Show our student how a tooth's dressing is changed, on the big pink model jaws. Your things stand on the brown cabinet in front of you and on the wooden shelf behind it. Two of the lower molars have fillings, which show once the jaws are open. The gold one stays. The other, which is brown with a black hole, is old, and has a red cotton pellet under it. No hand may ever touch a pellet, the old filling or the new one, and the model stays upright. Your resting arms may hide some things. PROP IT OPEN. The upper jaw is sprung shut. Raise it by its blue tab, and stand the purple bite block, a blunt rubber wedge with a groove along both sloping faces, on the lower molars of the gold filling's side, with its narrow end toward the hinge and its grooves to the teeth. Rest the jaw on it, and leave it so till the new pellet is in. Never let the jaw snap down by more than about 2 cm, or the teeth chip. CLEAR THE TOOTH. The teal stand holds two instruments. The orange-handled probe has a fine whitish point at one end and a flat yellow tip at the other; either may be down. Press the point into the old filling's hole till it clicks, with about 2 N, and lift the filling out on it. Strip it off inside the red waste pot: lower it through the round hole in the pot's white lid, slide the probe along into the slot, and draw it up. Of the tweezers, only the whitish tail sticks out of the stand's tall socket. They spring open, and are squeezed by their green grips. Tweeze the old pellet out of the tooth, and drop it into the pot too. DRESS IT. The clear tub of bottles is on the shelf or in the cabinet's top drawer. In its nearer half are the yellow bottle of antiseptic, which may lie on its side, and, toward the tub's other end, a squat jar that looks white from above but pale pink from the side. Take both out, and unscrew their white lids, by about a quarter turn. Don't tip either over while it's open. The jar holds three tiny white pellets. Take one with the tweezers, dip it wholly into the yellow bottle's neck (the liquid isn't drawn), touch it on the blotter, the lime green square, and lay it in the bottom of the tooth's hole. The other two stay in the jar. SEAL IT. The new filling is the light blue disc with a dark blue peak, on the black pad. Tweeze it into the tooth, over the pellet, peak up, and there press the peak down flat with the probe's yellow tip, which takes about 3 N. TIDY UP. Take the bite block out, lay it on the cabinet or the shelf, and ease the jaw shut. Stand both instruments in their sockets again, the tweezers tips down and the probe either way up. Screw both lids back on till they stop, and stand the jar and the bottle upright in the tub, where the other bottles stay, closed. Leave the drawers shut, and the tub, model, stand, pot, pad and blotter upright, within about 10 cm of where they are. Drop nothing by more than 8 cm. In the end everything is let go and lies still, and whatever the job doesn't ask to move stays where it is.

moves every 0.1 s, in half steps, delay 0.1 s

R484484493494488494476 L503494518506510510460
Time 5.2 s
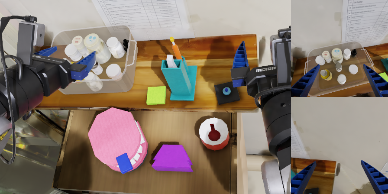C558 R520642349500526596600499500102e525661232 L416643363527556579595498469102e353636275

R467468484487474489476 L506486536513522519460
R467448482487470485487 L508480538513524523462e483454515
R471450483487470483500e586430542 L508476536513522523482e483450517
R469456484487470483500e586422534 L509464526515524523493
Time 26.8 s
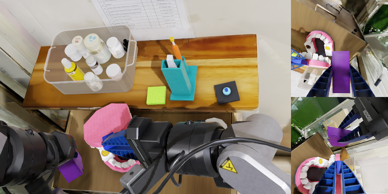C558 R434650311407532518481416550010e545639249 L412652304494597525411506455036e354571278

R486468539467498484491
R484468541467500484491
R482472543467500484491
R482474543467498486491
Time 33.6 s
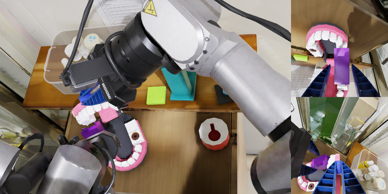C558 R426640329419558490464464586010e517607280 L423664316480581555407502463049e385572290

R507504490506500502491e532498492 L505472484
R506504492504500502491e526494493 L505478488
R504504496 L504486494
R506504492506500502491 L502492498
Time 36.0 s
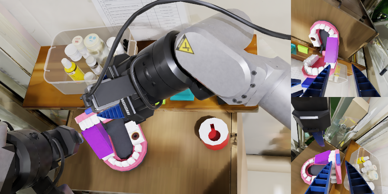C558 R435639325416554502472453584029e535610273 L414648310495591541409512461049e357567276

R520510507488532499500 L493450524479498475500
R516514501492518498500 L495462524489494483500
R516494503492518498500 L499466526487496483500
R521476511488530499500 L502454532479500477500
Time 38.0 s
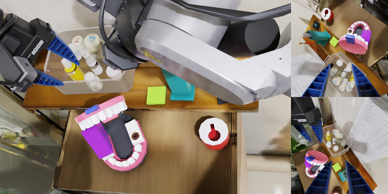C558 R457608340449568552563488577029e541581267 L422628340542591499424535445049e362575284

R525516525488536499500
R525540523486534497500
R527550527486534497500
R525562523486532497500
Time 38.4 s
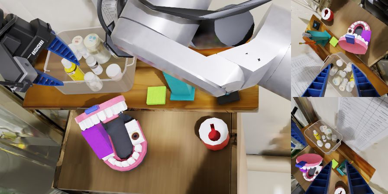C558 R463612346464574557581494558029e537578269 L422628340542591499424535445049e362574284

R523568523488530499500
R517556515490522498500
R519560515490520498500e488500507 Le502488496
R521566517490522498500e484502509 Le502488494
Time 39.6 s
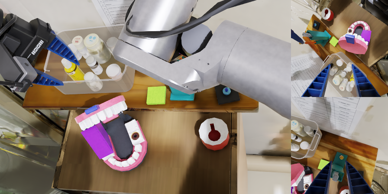C558 R471639354488583554597500522029e529582275 L422628340542591499424535445049e362573284

R506516504498506498500
R506516504498506500500
R506516506498506500500
R506516504
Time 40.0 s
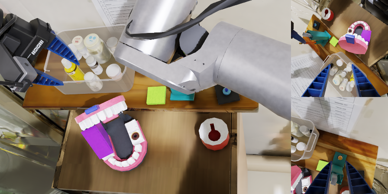C558 R472642355490584554598500519029e528582275 L422628340542591499424535445049e362573284

R504512502
R504508500
R502506500
R502504500
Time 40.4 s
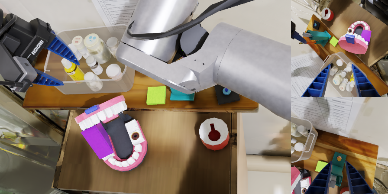C558 R473644355491584553598500518029e527583276 L422628340542591499424535445049e362573284

R502504500
R502504500
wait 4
R500512506
R499522512
R498524510
R498514506
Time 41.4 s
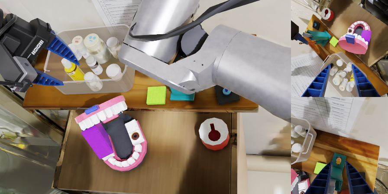C558 R473647356491584553599500517029e527584276 L422628340542591499424535445049e362573284

R500510506
R498510506
R498512506
R498512506
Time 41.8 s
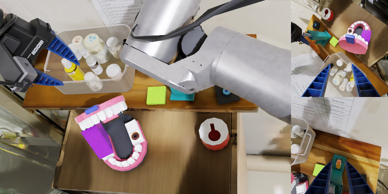C558 R472649358491584553599500517029e526586277 L422628340542591499424535445049e362573284

R500514508
R500510506
R500506502
hold
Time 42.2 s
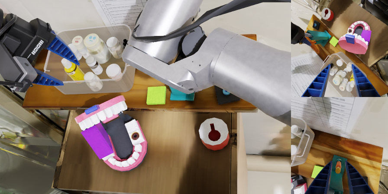C558 R472651359491584553599500517029e525587278 L422628340542591499424535445049e362573284

hold
hold
R500500500500502500471
R500500500500502500471
R500498500500500498485
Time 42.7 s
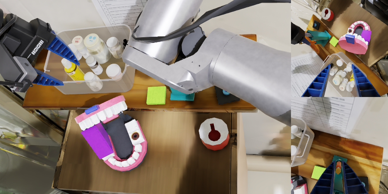C558 R472651359491584553599500517013e525587278 L422628340542591499424535445049e362573284

R500498500500500498490
R500498500500500500490
R500498500500500500490
R500468502
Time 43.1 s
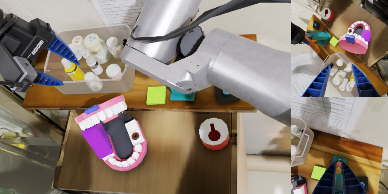C558 R472651359492584553599499517011e524586278 L422628340542591499424535445049e362573284

R500436504
R496414506
R498414504
R517432489502496502490
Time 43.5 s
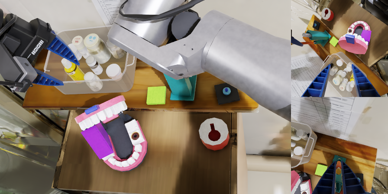C558 R472640359492585552599499517011e524582277 L422628340542591499424535445049e362573284

R539450474502492502490
R548488460500488500490
R542518452500482500490
R536530452498482500490
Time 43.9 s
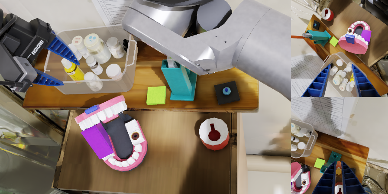C558 R479633353488584553597499524011e532578272 L422628340542591499424535445049e362573284

R512530449498476500490e552502465
R489530440500468500490e544504468
R494522460500480500490
R482520463500480500490
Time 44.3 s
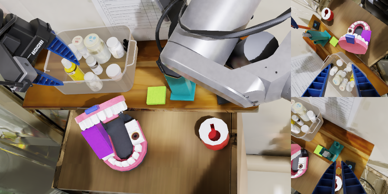C558 R481639343479584549591499541011e542580266 L422628340542591499424535445049e362573284

R464520454500472500490
R472518465498480500490
R469514472500480500490
R452514462502472502490
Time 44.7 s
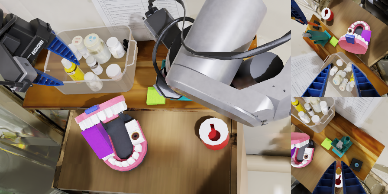C558 R476642336472585545584499555011e545581264 L422628340542591499424535445049e362573284

R460512466500478502490
R457510472498480500490
R441508473500476500490
R441506473500476500490
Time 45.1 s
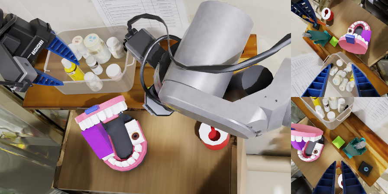C558 R467645330464585540573499568011e544583265 L422628340542591499424535445049e362573284

R439502475500478500490
R435498479500478502490e469516526
R439496483500480502490e469518526
R457500488500488502490
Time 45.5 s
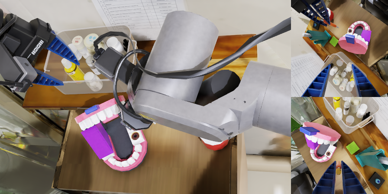C558 R454645325458585533561499579011e539585270 L422628340542591499424535445049e362573284

R466504492500490500490
R470508493500490500490
R474508493500492500490
R480506495
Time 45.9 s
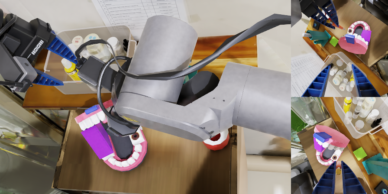C558 R447646323455585530555500584011e535587273 L422628340542591499424535445049e362573284

R482506497500496500490
R484504497502494500490
R486504497
R486504497500496500490
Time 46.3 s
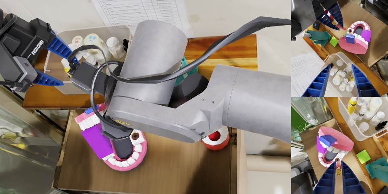C558 R444648322455584529552499585011e533588274 L422628340542591499424535445049e362573284

R484504495500494500490
R490502498
hold
hold
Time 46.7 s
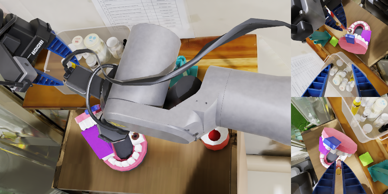C558 R442648321454585527550499587011e531588275 L422628340542591499424535445049e362573284

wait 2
R500504500
R500508502500498498490
R502512502
R502512502498498496490
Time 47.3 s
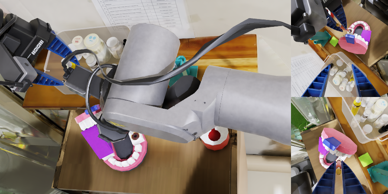C558 R442649322454585527549498587011e531588275 L422628340542591499424535445049e362573284

R502508500
hold
hold
hold
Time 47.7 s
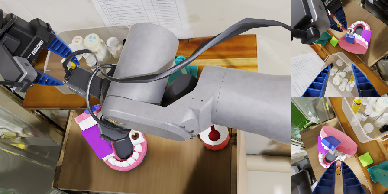C558 R442650322455585526548498587011e530589276 L422628340542591499424535445049e362573284

R500500498
R500500496
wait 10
R500506500
R500512500
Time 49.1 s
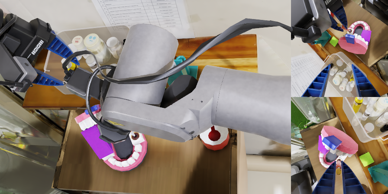C558 R442650321455586526548498587011e530589276 L422628340542591499424535445049e362573284

R500512500
R500508498
R498504498
hold
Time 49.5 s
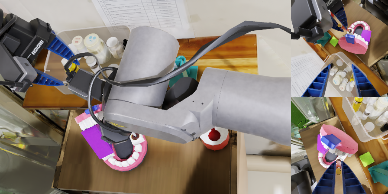C558 R442652322456586526549498587011e530589276 L422628340542591499424535445049e362573284

hold
R500510500
R500516500
R500512498
R500506498
R500492498
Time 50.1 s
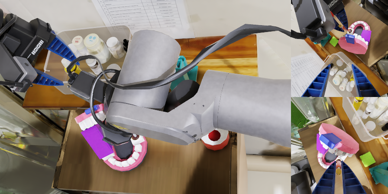C558 R442653322455585526548498587011e531590276 L422628340542591499424535445049e362573284

R500480498
R500458500
R498442502500498500490
R498458506
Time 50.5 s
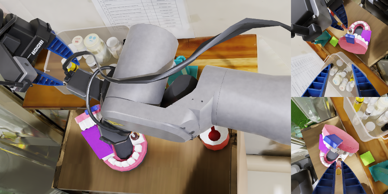C558 R442649321456586525548499588011e530588275 L422628340542591499424535445049e362573284

R498482506
hold
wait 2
R530496499500512500490
R560496493500522500490
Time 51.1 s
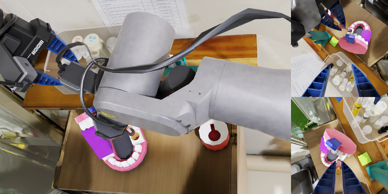C558 R443645321456586526549499587011e531586275 L422628340542591499424535445049e362573284

R568498491502522498490
R568504491500522498490
R572508492500524500490
R574512494500526500490
